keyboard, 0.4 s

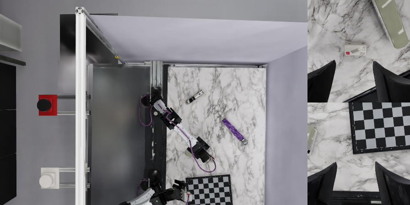R 135 1802 -549, 79 62 0, 0 0 -100, 67. L 222 1902 -282, 19 97 -18, -69 0 -73, 66. Camera 1995, -3 100 0, 100 3 0

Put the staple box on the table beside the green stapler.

-
